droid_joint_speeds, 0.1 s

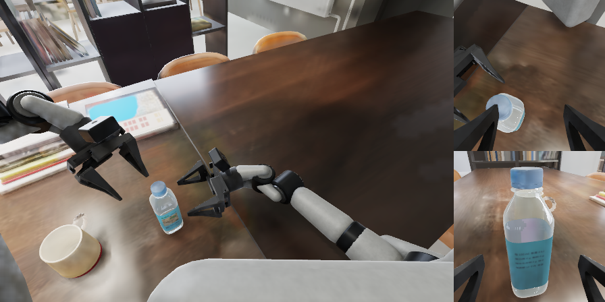R joints -3 20 -39 -101 11 -3 -74, 354 159 95, -40 92 -5, 92 40 -1, 89. L joints -79 78 -95 -91 43 -45 -87, 306 242 213, -41 -64 -65, -85 52 1, 60. Torso joints 570. Base. Camera 64 60 552, 69 1 -72, 1 -100 0

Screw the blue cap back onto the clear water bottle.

[-0.05, 0.17, 0.14, -0.14, 0.18, 0.00, -0.12, 0.00, -0.15, 0.36, -0.18, -0.20, 0.04, 0.12, 0.10, 0.33, 0.000, 0.000, 0.000, 0.00]
